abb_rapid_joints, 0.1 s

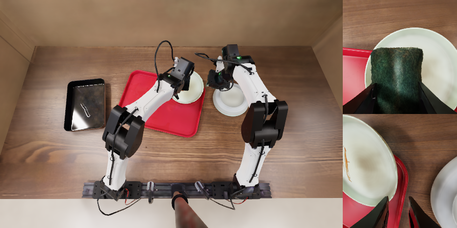R joints 5 125 105 -58 -16 14, 466 -158 88, 18 30 -94, -9 -94 -32, 22. L joints -33 124 100 -32 -13 -20, 482 -14 102, 57 -11 -81, -14 -99 3, 44. Camera 29 20 866, 35 0 -94, 0 -100 0
T_ROB_R: MoveAbsJ [4.9,125.0,104.7,-57.5,-15.9,13.5], vmax, fine, tool0;
T_ROB_R: g_MoveTo 22.4;
T_ROB_L: MoveAbsJ [-33.0,124.3,99.8,-32.1,-12.7,-20.4], vmax, fine, tool0;
T_ROB_L: g_MoveTo 43.6;

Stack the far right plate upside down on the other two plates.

T_ROB_R: MoveAbsJ [5.2,126.3,102.8,-53.8,-16.0,13.9], vmax, fine, tool0;
T_ROB_R: g_MoveTo 22.2;
T_ROB_L: g_MoveTo 37.4;
